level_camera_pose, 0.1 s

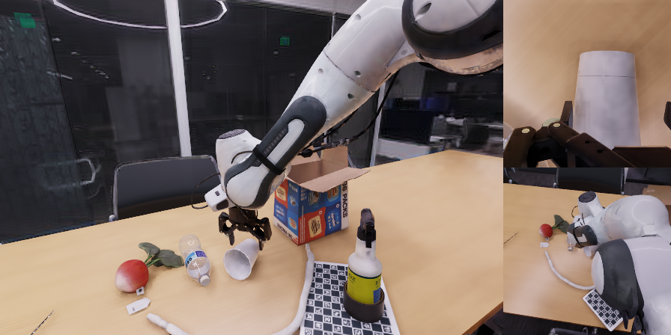R -21 431 620, 8 98 15, 94 -3 -34, 88. Camera 501, -1 29 96, 100 2 0
R495608405508598515594497466088

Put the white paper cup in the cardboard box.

R493613406507599516594499466088
